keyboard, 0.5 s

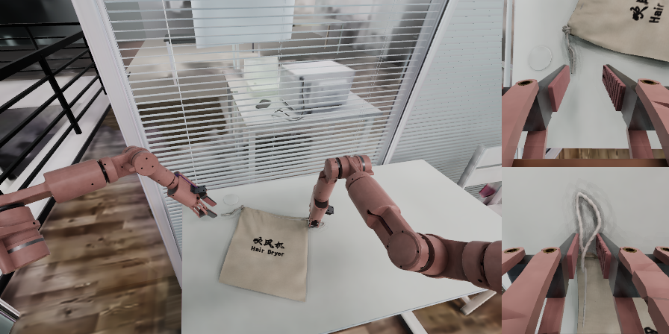R 222 691 573, 5 96 27, -16 28 -95, 20. L -134 626 575, 51 83 21, 14 16 -98, 40. Base. Camera 716, 0 61 79, 100 0 0

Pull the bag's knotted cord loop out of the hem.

R> a7 f1 w2 q3 x20 L> d3 f9 k1 q3 l2
